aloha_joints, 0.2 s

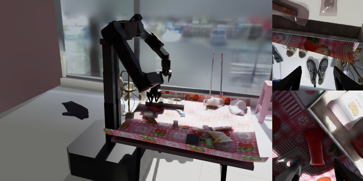R joints -35 5 87 -80 -13 65 63, 323 53 62, -3 3 -100, 56 83 1, 52. L joints 18 -67 -57 106 36 -32 -58, 348 340 144, 0 0 -100, -97 -24 0, 52. Torso joints 100. Base. Camera 746 -1612 778, -30 89 -34, 95 32 0
[0.313, -1.166, -1.003, 1.844, 0.628, -0.559, -1.008, 0.52, -0.619, 0.086, 1.525, -1.404, -0.227, 1.129, 1.093, 0.52, 0.100, 0.000, 0.000, 0.000]

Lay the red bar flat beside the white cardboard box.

[0.313, -1.166, -1.003, 1.844, 0.628, -0.559, -1.008, 0.52, -0.625, 0.090, 1.539, -1.402, -0.186, 1.141, 1.051, 0.52, 0.100, 0.000, 0.000, 0.000]
